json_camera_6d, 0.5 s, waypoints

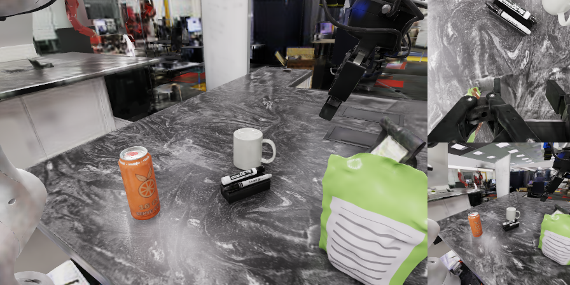R 204 -63 442, -25 77 58, 51 -40 76, 56. Camera 402, -4 -89 -46
{"arm": {"position": [0.204, -0.063, 0.442], "rotation": [-0.821, -0.487, 0.298, 0.514, -0.402, 0.758], "gripper": 0.056}}

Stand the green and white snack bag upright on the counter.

{"arm": {"position": [0.240, -0.010, 0.319], "rotation": [-0.831, -0.223, 0.510, 0.554, -0.402, 0.729], "gripper": 0.056}}
